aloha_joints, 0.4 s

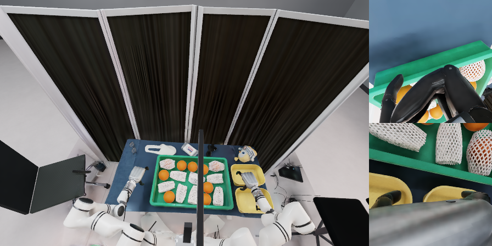R joints 30 -55 -5 -96 -74 63 -1, 406 -347 128, 15 46 -88, 95 19 26, 90, tips -16 74 138, -22 151 139, -26 81 85, -45 81 83, -54 83 61. L joints -23 -63 -9 -106 67 60 26, 391 313 126, 17 -45 -88, 95 -15 26, 90, tips 16 72 137, 27 149 140, 27 81 83, 47 80 82, 56 81 61. Camera -63 30 1229, 67 3 -75, 7 -100 2
[-0.403, -1.091, -0.153, -1.848, 1.172, 1.040, 0.451, 0.93, 0.016, 0.072, 0.137, 0.027, 0.149, 0.140, 0.027, 0.081, 0.083, 0.047, 0.080, 0.082, 0.056, 0.081, 0.061, 0.515, -0.964, -0.080, -1.673, -1.295, 1.092, -0.020, 0.93, -0.016, 0.074, 0.138, -0.022, 0.151, 0.139, -0.026, 0.081, 0.085, -0.045, 0.081, 0.083, -0.054, 0.083, 0.061]

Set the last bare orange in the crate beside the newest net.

done
